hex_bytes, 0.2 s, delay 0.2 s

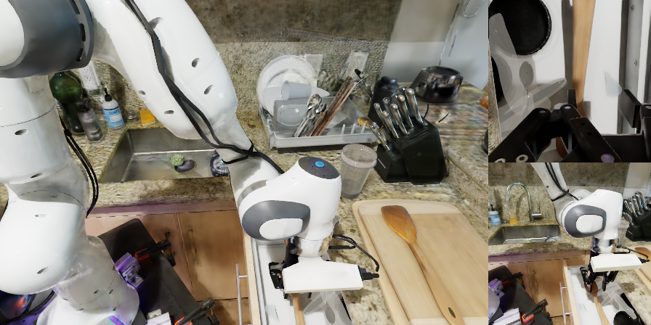R 122 620 320, -1 99 -10, -100 -1 -5, 50. Camera 779, 0 61 80, 100 0 0

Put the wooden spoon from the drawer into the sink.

8038028667F77F77F2714
